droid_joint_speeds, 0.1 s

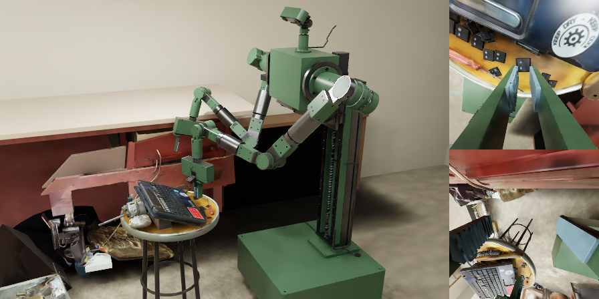R joints 115 -106 -57 -119 -20 117 47, 394 -398 128, 28 1 -96, -96 -3 -28, 86. L joints -119 -118 148 -61 -12 99 -89, 428 -67 44, -1 0 -100, 43 -90 0, 15. Camera 938 1681 909, -32 -88 -34, -94 34 0

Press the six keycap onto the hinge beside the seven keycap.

[0.00, 0.00, 0.00, 0.00, 0.00, 0.00, 0.00, 0.00, -0.20, 0.14, 0.05, -0.40, 0.01, 0.26, 0.23, 1.00]
